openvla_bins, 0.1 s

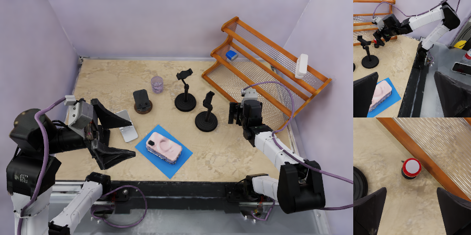R 301 -13 991, 12 -43 90, 99 2 -12, 82. L -122 51 549, 97 -16 17, 23 76 -61, 89. Camera 957, 1 -48 -88

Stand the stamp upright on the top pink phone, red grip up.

129 126 133 128 129 128 178 128 128 128 128 128 128 254
